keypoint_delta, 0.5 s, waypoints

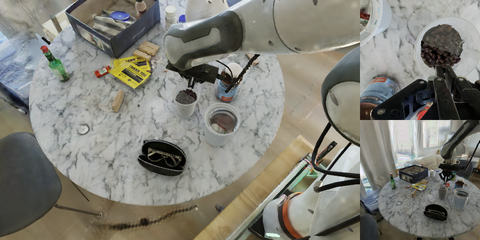R 40 698 489, -7 99 -8, -94 -4 34, 10. Camera 844, 0 89 45, 100 0 0

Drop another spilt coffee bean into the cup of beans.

R499500500511500496491500503
